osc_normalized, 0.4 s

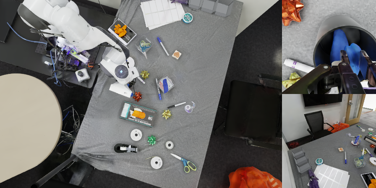R 428 -180 103, -3 3 -100, -100 9 3, 21. Camera 601 -371 1312, -4 12 -99, 96 30 0

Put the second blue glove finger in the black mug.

[0.001, 0.000, -0.076, 0.003, 0.001, -0.002, 1.00]
